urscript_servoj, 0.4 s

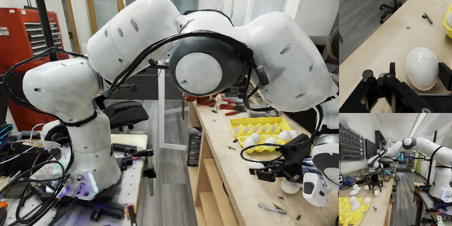R joints -26 59 18 -80 22 95 37, 559 29 24, -44 69 -57, 85 53 -2, 64. Camera 207 -469 497, 4 89 -44, 100 -4 2
servoj([-0.4597, 1.0211, 0.3134, -1.3910, 0.3787, 1.6549, 0.6457])
rq_move(71)

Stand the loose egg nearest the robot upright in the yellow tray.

servoj([-0.4540, 1.0204, 0.3169, -1.3936, 0.3847, 1.6745, 0.6361])
rq_move(70)
